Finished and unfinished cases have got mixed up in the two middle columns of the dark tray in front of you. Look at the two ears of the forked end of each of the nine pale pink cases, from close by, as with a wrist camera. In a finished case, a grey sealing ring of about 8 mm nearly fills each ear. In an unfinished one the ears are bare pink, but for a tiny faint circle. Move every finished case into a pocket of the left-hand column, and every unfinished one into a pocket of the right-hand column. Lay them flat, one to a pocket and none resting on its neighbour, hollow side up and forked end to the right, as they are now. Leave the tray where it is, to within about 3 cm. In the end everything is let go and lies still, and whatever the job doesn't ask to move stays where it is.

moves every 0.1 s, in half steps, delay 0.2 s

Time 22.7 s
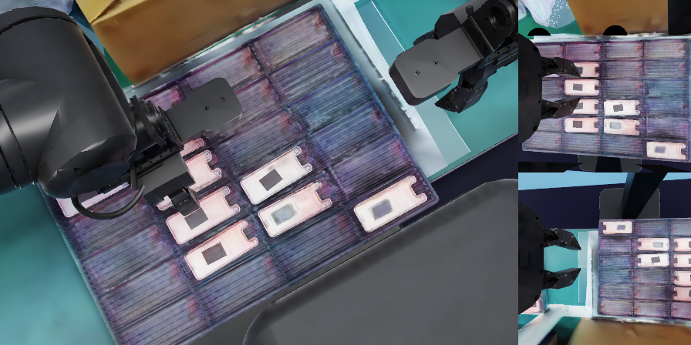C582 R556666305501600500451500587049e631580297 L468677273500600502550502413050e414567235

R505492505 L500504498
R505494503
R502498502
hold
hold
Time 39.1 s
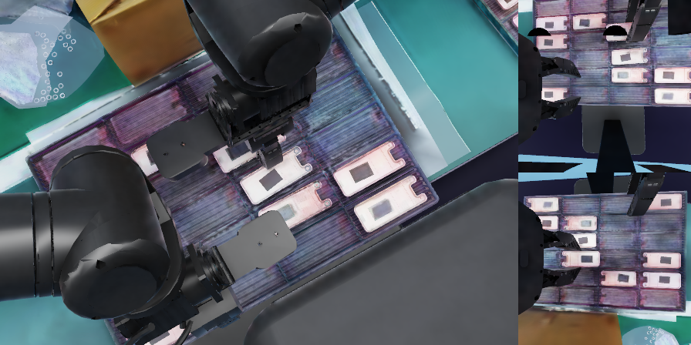C582 R497677288500600500450500587043e554574320 L483676239499600501549501413051e414567235

R557498535 L550502552
R556500533 L550502550
R558500532 L550502548
R551502528 L544504542e533524530
R542502524 L537504537e526530523
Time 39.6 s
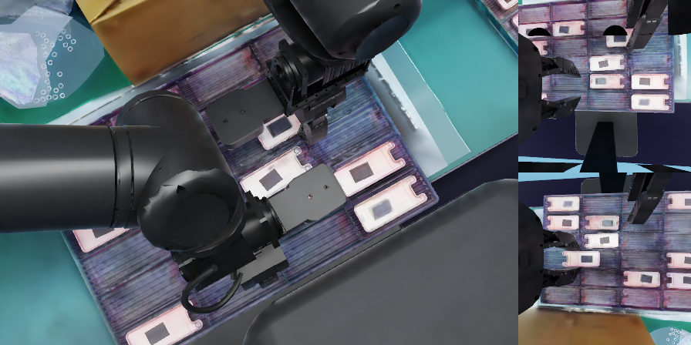C582 R511677297500600500450500586043e570571323 L495676251499600501548501412051e426568247

R533502517e538486496 L530504526
R528502514e532484495 L526502523500502498500
R521502514 L520502518
R519502512 L516504517e508528508
R510502506 L508502510e500532502
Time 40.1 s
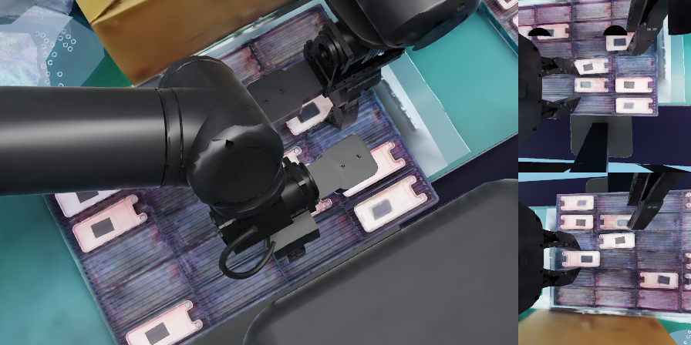C582 R521677302501600500450500586043e581569322 L503678258500600501548501412051e433572253

R507502505 L509502504
R507502505 L510502508
R507500503 L508500507
R505502503 L508500507
R507504505e508490498 L508502508e502528502
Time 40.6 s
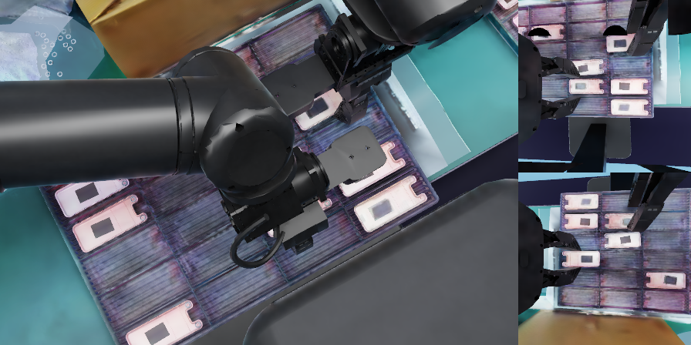C582 R524678304501600500450500587043e585569322 L505678261500600501548501412051e434576254

R507502503e506488499 L506502507e498534500
R505502505 L509506502
R505506505 L507508505
R505504503 L505504505
hold
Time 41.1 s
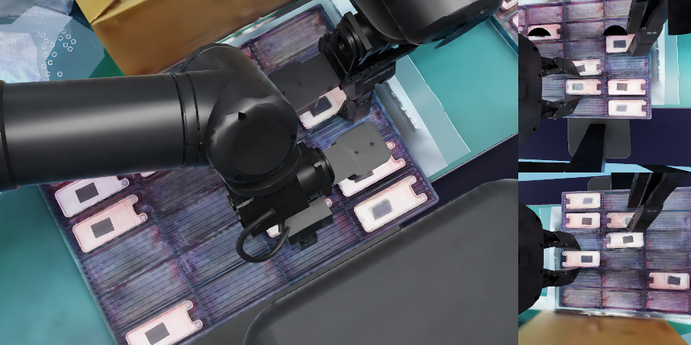C582 R525679305500600501450500587043e586568321 L507679262500600501548501412051e435580254

hold
hold
R500508500500502502490 L500510500
R500518500 L500520500
R503518497498502500506 L500518498
R502514500 L500512498
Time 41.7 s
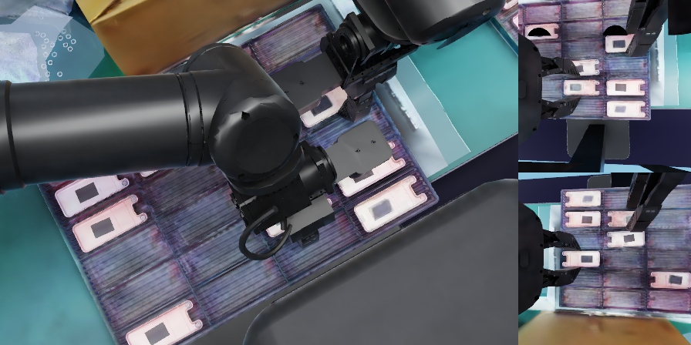C582 R525680305500600501450499587043e587569321 L507681263500600501548501412051e435582255

R500508502500500500514 L500506500500500502483e500528498
R500504500500500498506 L500504500500500502483e499530496
L504500499500500498488
R500498500 L502498500500500498491
R493488497 L495490497500500500491
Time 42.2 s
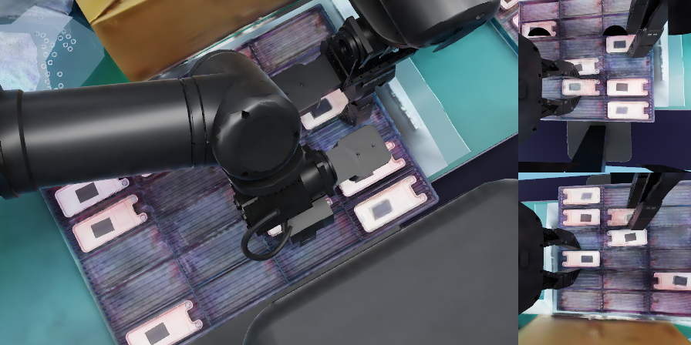C582 R525683305500600500451500587050e586570322 L507683262499600501547502412043e435586254

R485478497 L488480492500500500491
R459476493 L470476484
R442476488 L454476475e450496468
R433482484 L446480469e444500459
R433488484 L448486466
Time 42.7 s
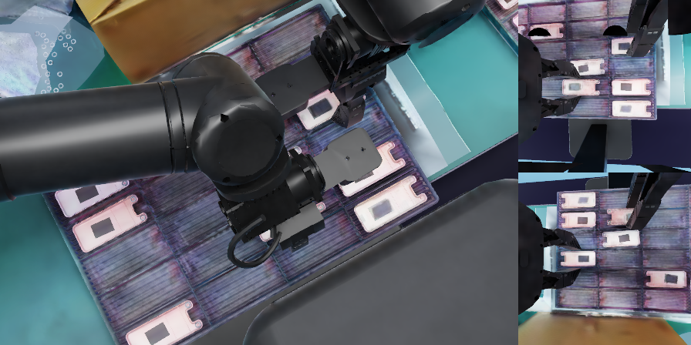C582 R521679303501600500451501587049e581569322 L502680260499600501548501412043e430585251

R433492482 L446490467
R433494482 L446490469
R435496482 L446492469
R434496480 L444494469500498500490
R434498480 L446496467e455484442
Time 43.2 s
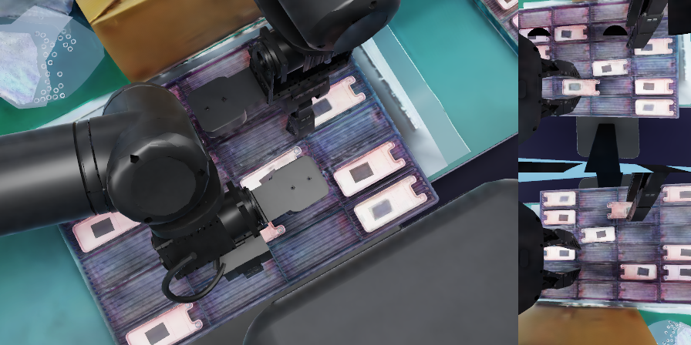C582 R504677298500600500451500587049e564568322 L488677251499600501548501412043e417585239

R432500480 L446496467e458482440
R434500480 L443498465
R434500480500498502500 L443500465
R434502480 L448500466
R436504479 L448500468e469488423
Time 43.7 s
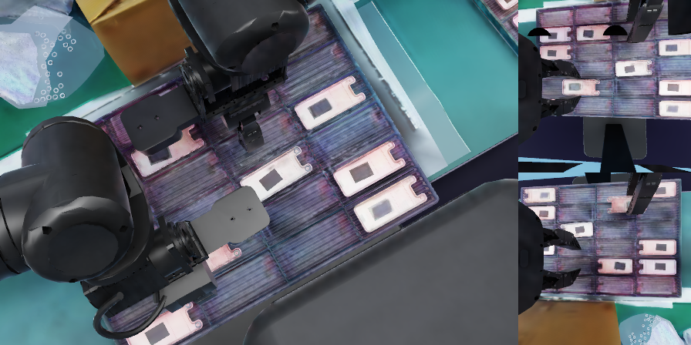C582 R487676293500600500451500587049e547569317 L473676243499600501548501413043e406583224

R445504481 L457502471e477480431
R451506484 L462500476
R460506486 L469502478
R469504488 L476502483
R476504491 L481504486e493482467
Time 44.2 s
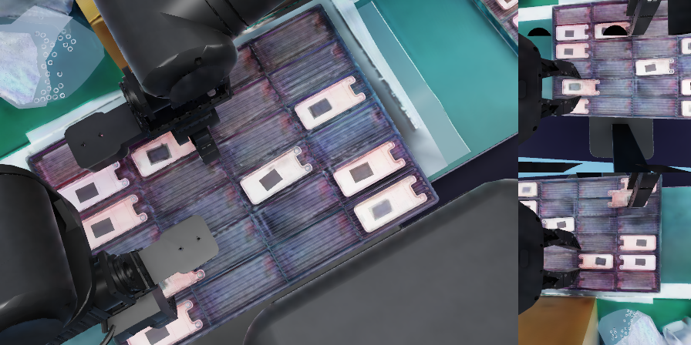C582 R473677289500600500450499587049e535570312 L461677236499600501548501413043e399582207

R477504491e481516488 L483504489e496476472
R482504492e484516491 L483502489
R486504491 L490502490
R493502495 L495502495
R493502495 L493502495e500480492
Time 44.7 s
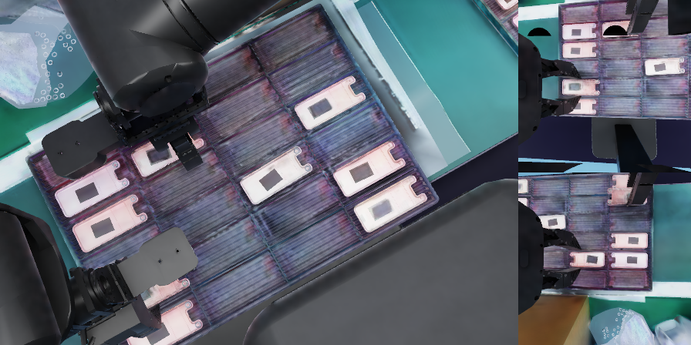C582 R468678288499600500450499587049e530572309 L457678233499600501548501412043e398580199

R489504494 L490504494e499476488
R493502495 L492502493
R495506495 L495504495
R493508495 L495508497
R495506497 L497506497
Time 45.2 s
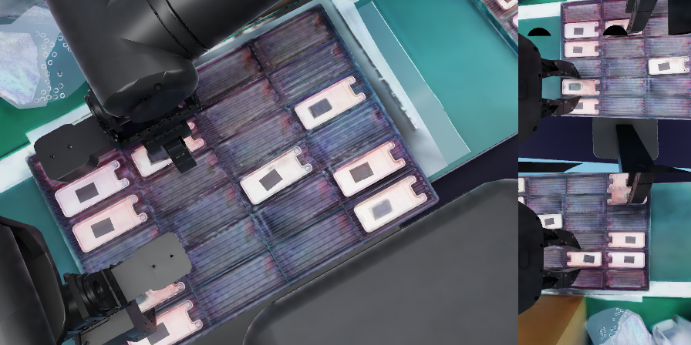C582 R466679287499600500450499587049e528573308 L455679232499600501548501412043e397577197

R498504498 L501502496e500488498
Le500488500
hold
hold
hold
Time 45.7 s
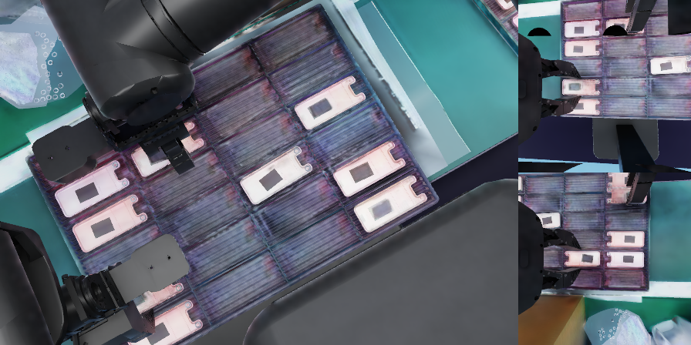C582 R465680287499600500450499587049e528574307 L454679232499600501548501412043e397577196

R500510498 L498508498502498500490
R500518500 L497518497
R502518500 L501518494500498498506
R502512500 L501512496
R500506498500500498484 L500508498500500500514e502486510
R500502500500500498484 L502506498500500500507e501482514
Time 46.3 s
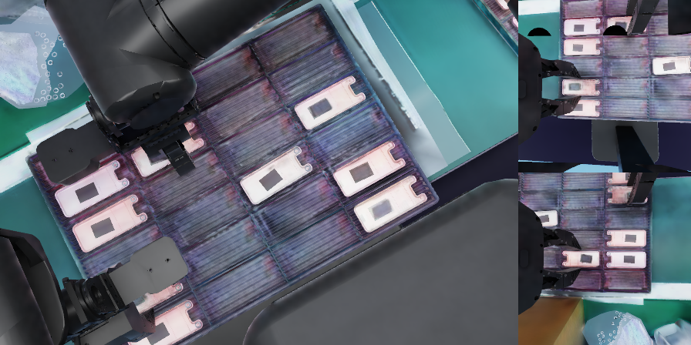C582 R465683287499600500450500587049e527575307 L454682232500600502549502413043e397578195

R500500500502498500488e502512502 L496500499
R502498502502500500491e503512503 L498496500
R509490502500500500491 L505488505
R514480507498500500491 L510480510
R529474520 L523478532
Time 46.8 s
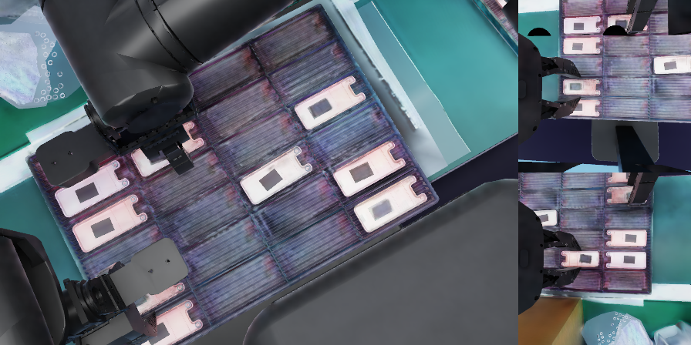C582 R465683287500600501450500586043e528577307 L454682231500600501549501413051e398575197

R545474529 L537478547e519470586
R553478537 L545484556e527472592
R555482537 L543488554502498502500
R557488537 L544492552
R557490537 L546494551
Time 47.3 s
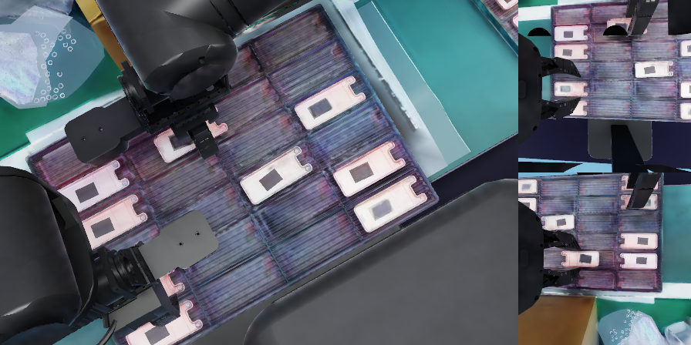C582 R475678292500600499450500587043e538573313 L463677239500600501550501413051e402570213

R555492537 L548496551
R555494537 L548496551500498500500
R557496535 L548498551
R557496535 L548500553e539508555
R557496537 L548500551502498500500e540512551
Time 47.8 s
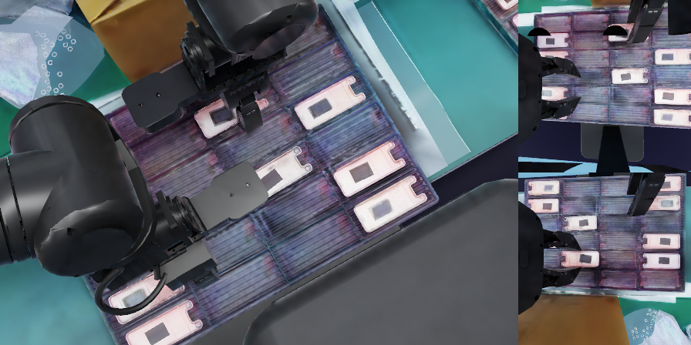C582 R490677301500600499450500586043e553570320 L476676251499600501550501414051e412567232

R557496537502502500490 L550500548
R557498537 L550502548
R555500535 L548504549500496500500
R548502530 L540504542
R541502526 L535504537e528520527
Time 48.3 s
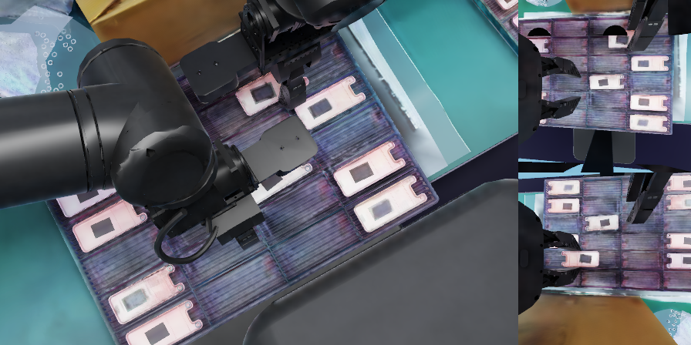C582 R505676309500600500450501587043e568568322 L488676263499600501551501414051e423569245

R531502522 L529504528e521526520
R527502521 L526504523
R522502516 L518504518
R518502515 L516504515
R513500512 L513504512
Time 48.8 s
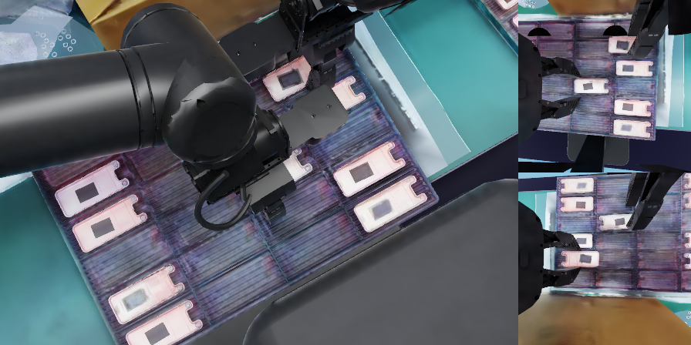C582 R514677314500600500450501587043e579567322 L496677271499600501552501415051e430572251

R511500512 L510502510e503524505
R506500507 L505502505e496526501
R506502507 L509504504
R508502508 L508504508
R506500509 L506502507
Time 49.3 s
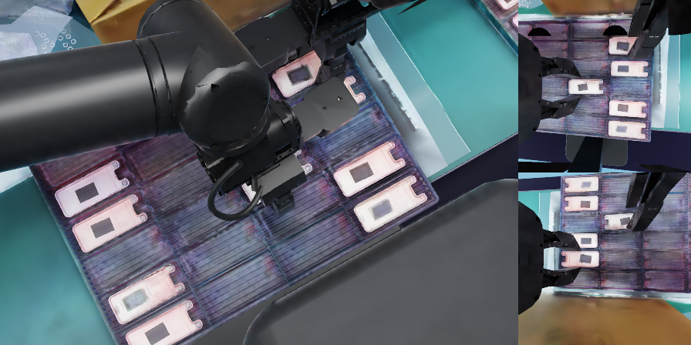C582 R517678316500600500450501587043e582567322 L499678273499600501552501415051e432576253

R504502507 L503504505
R504506507 L505508505e500522502
R503504505 L503506503e498522500
R503502503 L502502502
L499500504
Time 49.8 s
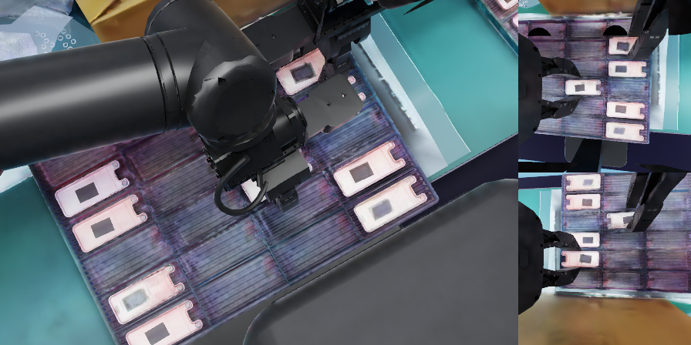C582 R518679317500600500450500587043e583567322 L500680274499600501552501415051e434578254

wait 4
R498508502 L500508502
R496518501 L500518500
R498518498500502500506 L502518498
R500514498 L501514496
R500508500500500500514 L502508498500500500483
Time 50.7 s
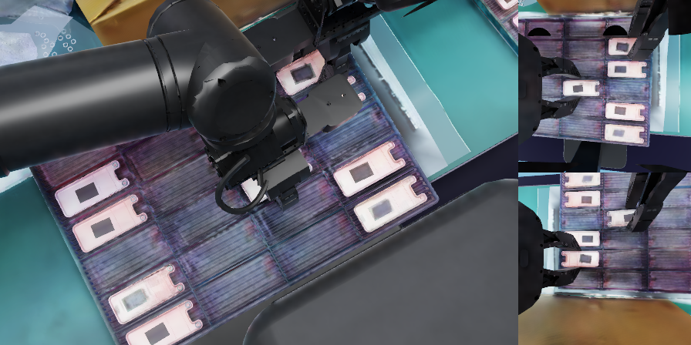C582 R518681317500600500451500587043e583568322 L500682275499600502552502415051e434580254

R498504500500500500506 L502506498500500500483
R498500500 L502502498500500500488e498512498
R498498500 L502500498500500500491e498512498
R498490500 L495490495498498498491
R498482500 L488482490498500498491
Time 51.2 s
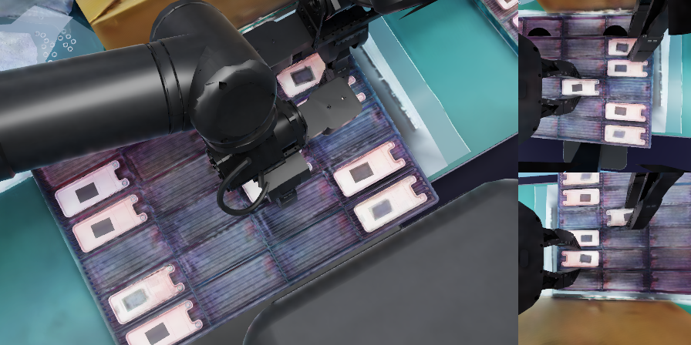C582 R518683317500600500451500587049e583569322 L500683275499600502552502415043e433582253

R498478500 L469476482
R500478502 L457476471
R505478497 L448482466
R510478492 L447486465
R524478480 L446490467
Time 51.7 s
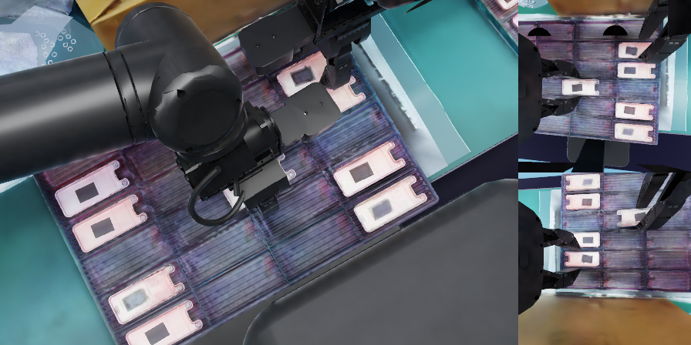C582 R518679317500600500451500587049e584567322 L493678271500600501553501415043e426580248

R536476469 L448490466500504500490
R543478464 L447492465e459478452
R543480464 L447494465e460476449
R543480464 L443496465
R543478464 L445498463
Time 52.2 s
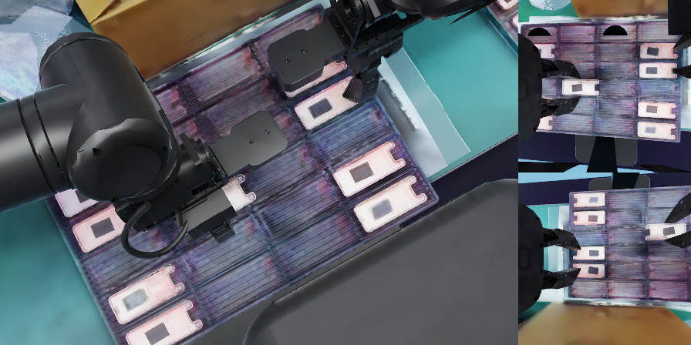C582 R527674309501600500451500587049e592565320 L478676263500600501551501414043e414578236

R542476466 L447498463500502500490
R542476466 L449498464e467484436
R533474472 L451500462e471480435
R526474478 L445502465500502500490
R514476491 L456504467
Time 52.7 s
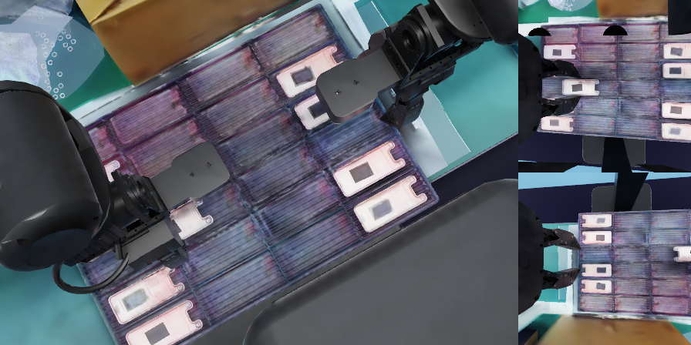C582 R539668300501600500451501587049e602565316 L463676254500600502551502414043e404576220

R505478497 L464504469
R500486500 L472504475e492482463
R498494502e499480496 L477504478498502500490e495478470
Re499478496 L480504484
L486504485
